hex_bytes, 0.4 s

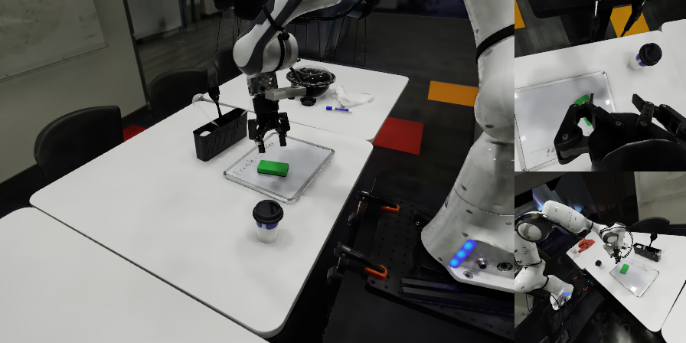R 45 512 819, 16 91 -39, -74 -15 -66, 87. Camera 663, 0 59 81, 100 1 0

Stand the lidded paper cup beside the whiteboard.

99194F88969B9C7ABD010
